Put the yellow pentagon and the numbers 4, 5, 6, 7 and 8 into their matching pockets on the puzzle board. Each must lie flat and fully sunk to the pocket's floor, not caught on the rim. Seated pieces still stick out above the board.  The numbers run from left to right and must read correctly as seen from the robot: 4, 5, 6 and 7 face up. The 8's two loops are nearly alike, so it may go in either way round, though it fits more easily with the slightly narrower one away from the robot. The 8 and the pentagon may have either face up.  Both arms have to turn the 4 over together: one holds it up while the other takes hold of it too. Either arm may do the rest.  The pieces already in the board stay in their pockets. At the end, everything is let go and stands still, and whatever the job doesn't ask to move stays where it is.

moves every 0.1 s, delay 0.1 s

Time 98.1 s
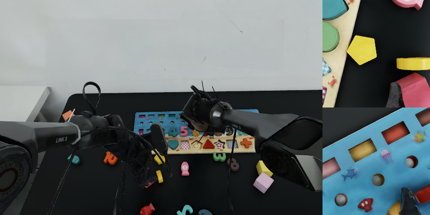C547 R530658372522590536589497454035 L486648327534594508526499403052

R501496500 L510533506496498500500
R500491501 L511525506499498499500
R500486502 L511515507
R498471505 L510509506
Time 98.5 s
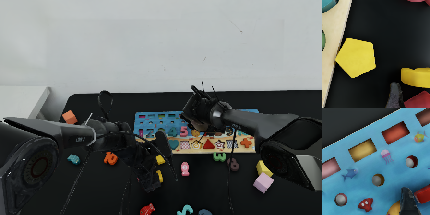C547 R530658372522591536589497454035 L489657328533594505527495404052

R496457509502500501500 L508506506
R496460510 L505503504
R501453504504500502500 L504501504
R506447497505501502500 L504501503
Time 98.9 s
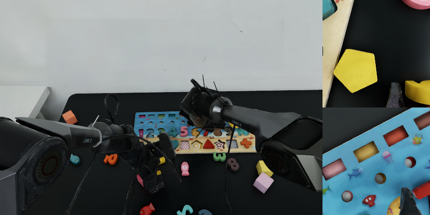C547 R530654372522591534588496453035 L491660329533594505528496404052

R509444493506502502500 L504501503
R516454484506502502500 L503500503
R521464476505502502500 L502500503
R519473479505501502500 L502499503
